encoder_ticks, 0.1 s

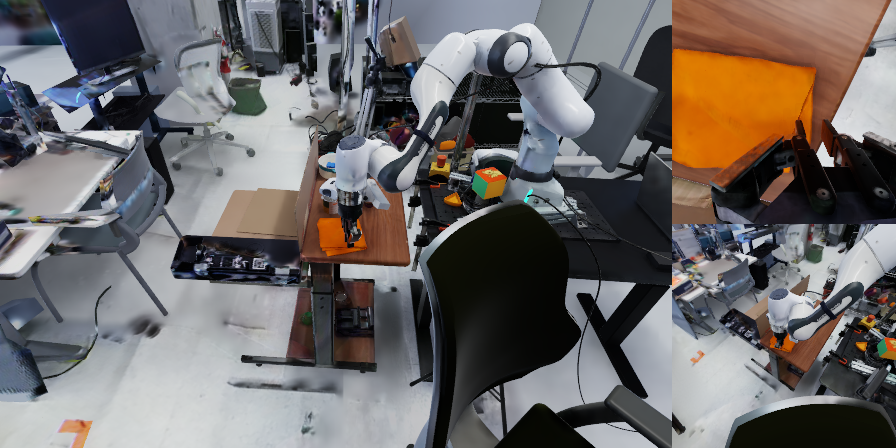R joints 17 43 11 -98 -12 140 12, 595 303 46, 0 0 -100, -38 92 0, 23. Camera 545 1175 827, 8 -77 -63, -99 -11 0
2244,2543,2168,936,1911,3637,2180,23

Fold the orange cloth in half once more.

2249,2552,2164,938,1910,3644,2188,23
